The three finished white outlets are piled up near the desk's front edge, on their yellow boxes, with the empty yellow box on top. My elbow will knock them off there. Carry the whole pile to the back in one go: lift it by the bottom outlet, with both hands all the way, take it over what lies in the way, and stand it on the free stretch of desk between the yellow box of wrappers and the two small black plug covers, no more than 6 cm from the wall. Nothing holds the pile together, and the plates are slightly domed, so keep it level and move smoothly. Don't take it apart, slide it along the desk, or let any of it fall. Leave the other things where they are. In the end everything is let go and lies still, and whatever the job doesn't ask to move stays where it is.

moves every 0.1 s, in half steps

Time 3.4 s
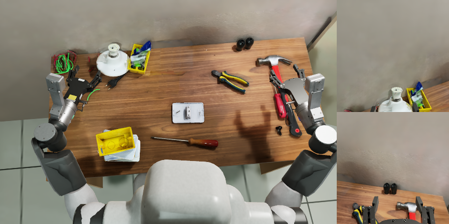C572 R588731357476524594597498525071e575761235 L427734358527527592596497472070e433759231

R488504493500496500500 L498504490
R475510485498492498500 L495508482498504500500
R442524469496482496500 L488518459498508502500
R418534458496474496500 L477526439496508504500
R408544452494470496500 L469534431494508504500
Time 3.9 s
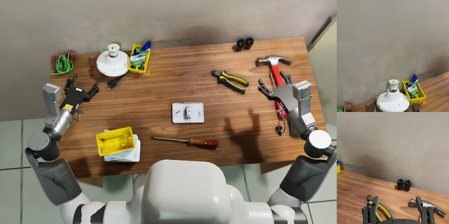C572 R576735350464527589592496539071e575760228 L425738349533529590594498467070e431757223

R408546452492468496500 L469532431496510504500
R408546454492468494500 L467534433494510504500
R410544454494468494500 L465536434492508502500
R408544452494466494500 L467534433494508502500
R410544452494466494500 L469534431494508504500
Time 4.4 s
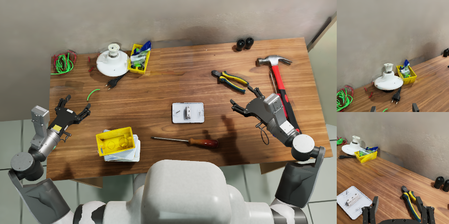C572 R552746339441533573577495564071e577758219 L418745332540533585590499457070e429752209

R410542450494468494500e535482470 L473534431494510504500e483458435
R409540448494468494500e541480474 L475534431494510502500e479452431
R411538444494468492500 L479540427492510504500
R411534442494470494500 L485538427494510504500
R409532440494470494500 L493536428494510502500e493446440
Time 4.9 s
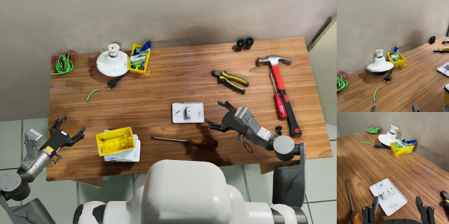C572 R529756325425540553556496582071e584754214 L414752315548536580585501448070e428742195

R409530438494470496500e530486497 L499534428494510502500e489436436
R411526438496472496500e532486501 L509540426490512504500
R413528436496474494500 L515538427492512504500
R413524434496474496500 L523534433494512504500e508444454
R413522436496476496500 L529534435494510502500e502434452
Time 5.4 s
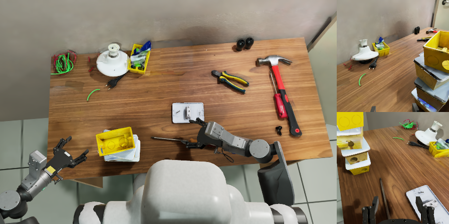C572 R507763310417545532535498594071e588753215 L418760297555541573579502439070e428729182

R413520438496478496500 L541536438492512502500
R411518436496478498500 L549534444492512502500
R411520440498480498500 L556532453494514502500e499448472
R409524442498484498500 L560532461494514502500e485440475
R422524458498488500500 L555534473492516502500
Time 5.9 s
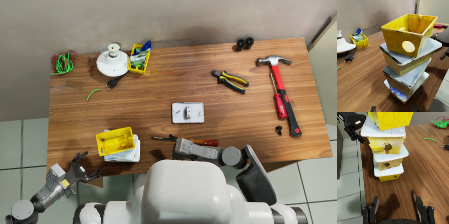C572 R485769295414549517519499598071e585755218 L431769286562546564572501430070e429717175

R435522471498490502500 L545528488494514502500
R457518490 L530518501498508502500e468478503
R474512497 L518510507500506502500e464474504
R488506501 L510508498
R494500500 L504502498
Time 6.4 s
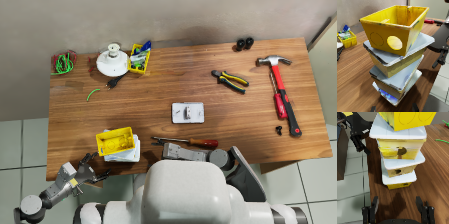C572 R478773292414548514516500599071e581757219 L436772286564548559567501426070e423714176

hold
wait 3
R480512505500502498495 L513514513498500500495
R460526508500502498495 L525528527498500498495
R450530506498502500494 L534530532500502498494
R450530508500502502494 L532530533500502498494e475524523
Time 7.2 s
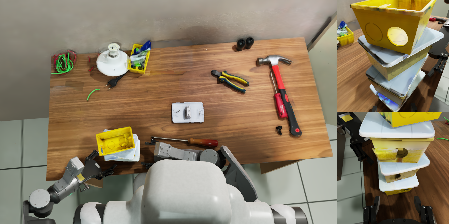C572 R470778294414549516518500598064e577759221 L441778290565549558567499426064e421717178

R462520504500502502494 L525520523500502498494e479514517
R476512501498500500494 L518514509500502500494
R484504501500500500494 L512506505500500500494
R488502503500500500494 L510500504500500500494
R490498498500500500494 L508496502
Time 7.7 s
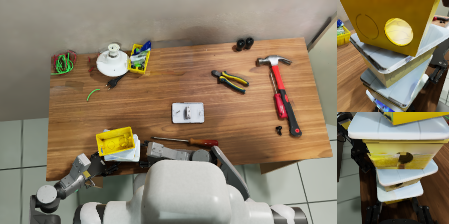C572 R465781295415549517519500598055e573760222 L444781292565549558567499426056e419719180

R490494496500498500494 L512494499
R488492495500498502494 L512492499
R488490493500498504494 L514492499
R490490490498498504494 L516492499
R489490488498498504494 L516492497
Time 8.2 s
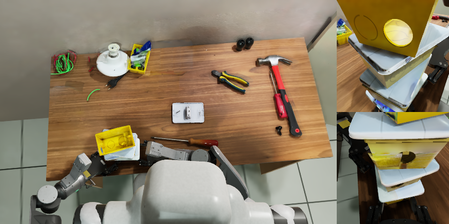C572 R465781296415550518520499598049e572760223 L444781293563550559568500427055e420719180

R489484486500496504495 L516488497
R491480484500496504494 L516484497
R491472484500496504495 L516474497502504496500
R489468484498496502495 L516468497502504496500
R489464486498496502507 L516466499
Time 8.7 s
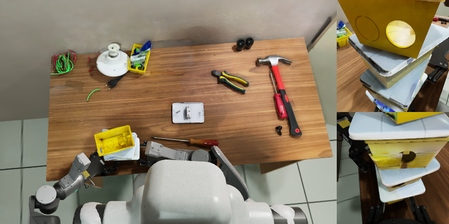C572 R465778295416551518521500598045e572760223 L444777293564550559568500427055e420717179

R489460488500496504500 L516464499
R487464489500496506500 L516470499
R487472489500496506500 L514476497
R487478489500496504500 L516484497
R489484488e502500508 L516488497
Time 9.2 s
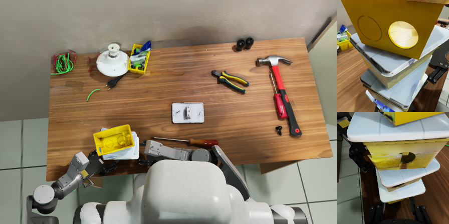C572 R465774295416551518521500598045e572760224 L444773293563550559568500427055e420716178

R489486488500496504500 L516490497
R489486488500496504500 L516490497
R489488488500496504500 L516490497
R489488488500496504500 L518490497
R489488488500496504500 L518490497
R491488488500496504500 L518490497
R491488488500496504500 L518490499502504496500
R489488488500496504500 L518490499502504496500
R489488488500496504500 L516490497
R489488488500496504500 L516490497
R489488488500496504500 L518490499502504496500
R490486490500496504500 L520488499502504496500
R490482490500496504500 L522484501502504496500
R492474494498496504500 L524478505502506496500
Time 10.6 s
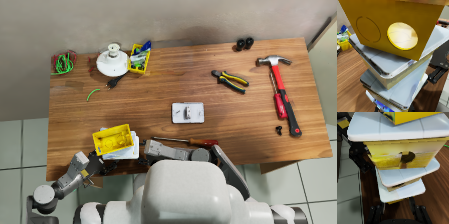C572 R465773295416551518521499598045e572760225 L444773293563550559569500427055e420716178

R494468498498496504500 L526470507502506496500
R500462506500496506500 L533464516502506496500
R507460514500496506500 L537462522502506496500
R513464523 L546464532504508496500
R519468529502498504500 L550468540504510496500
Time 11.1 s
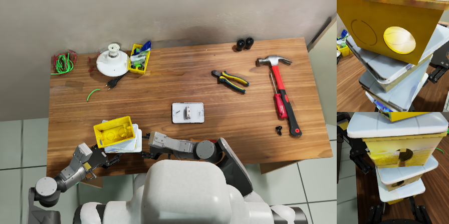C572 R469767301416550518521500598045e572761230 L447768299563551559568499427055e417718181

R524476535 L556474545504510496500
R526482539500500504500 L558476549504510496500
R528488541 L560480549504510496500
R528492541500500502500 L560482547504510496500
R528492539 L560484545504510496500
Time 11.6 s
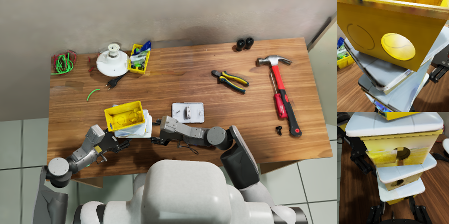C572 R478766314416550521524499597045e575761237 L456767312564551557566500425055e409727193

R528492539500500502500 L558484545502512496500
R528492539 L558484545502512494500
R528492541500500504500 L558484545504510494500e485542567
R528492541 L558484545502510494500
R526492541500500502500e526490533 L558484545502510496500
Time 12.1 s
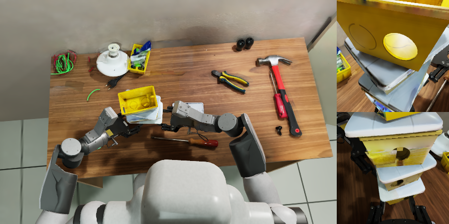C572 R487766326417550524527500596045e577760243 L465766325566551555564500423055e404736209

R526492541500502502500e528488535 L558484545502510496500
R528494539 L558486543502510494500
R528492541500500502500 L558486543502512494500
R526492541 L558486543502512496500
R526492541500500504500 L556484545502510496500
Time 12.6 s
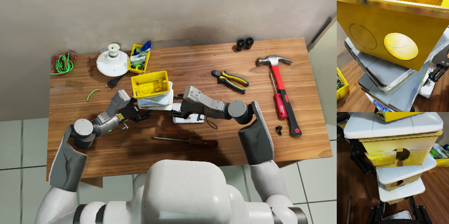C572 R496766338418550527531500595045e582757251 L475767339569551552560500420055e404743227

R526490541500502504500 L556484543502510494500
R526492541e525484531 L558486543502510494500
R526492541500500502500e530480535 L558486543502510494500
R526494543 L558486541502510494500
R524492543502500502500 L556486541500510496500
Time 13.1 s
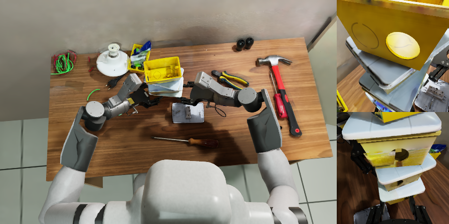C572 R505766351419550529534500594044e586754259 L484766352570550550557501418055e408748244

R526492543502502502500 L558486541500510496500
R526490543 L558486543502510494500
R526490543500500502500e520478533 L558486541500510494500
R526490543500502504500e522476533 L558486541500510496500
R528492543 L558486543502510496500
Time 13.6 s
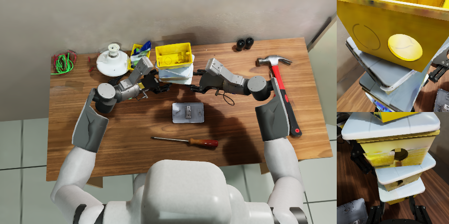C572 R514766363419549533538500593044e589749266 L493766365572551547554500416055e415749259

R526492545500500502500 L558488541502510494500
R526492545 L556486541500510494500
R526490545502500502500 L556486543500508496500
R526492545502502502500 L558488543502508496500
R526496545e512470535 L558490543502508496500
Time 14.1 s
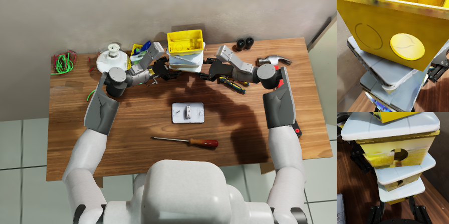C572 R523766375420549535540500592044e589745274 L502767378574550545552500414055e423747273

R522502543e512468535 L554496540500508496500
R522506541500500500500 L552500534500508496500
R515510531 L547506526500508496500
R509514524 L541512522500506496500
R501520516 L533518514
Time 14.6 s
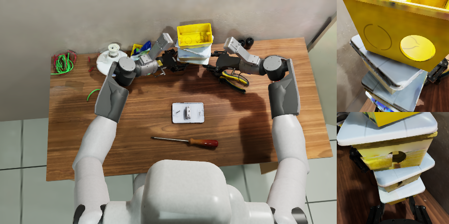C572 R531771385421550536542500591044e590739280 L509771387576550543549499413055e431744282

R497524512 L528522509
R492524506 L524522503
R490522500e502494506 L522520499
R486516499e504494502 L518514497
R490512496 L520508493
